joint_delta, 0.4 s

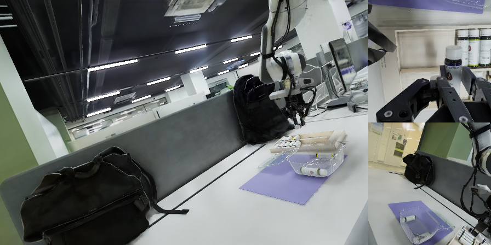R joints -7 35 -25 -109 33 136 35, 545 -302 121, 6 12 -99, 100 2 6, 23. Camera 60 579 377, 86 -51 -5, -49 -79 -38

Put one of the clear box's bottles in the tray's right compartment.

R428615513709480360491477
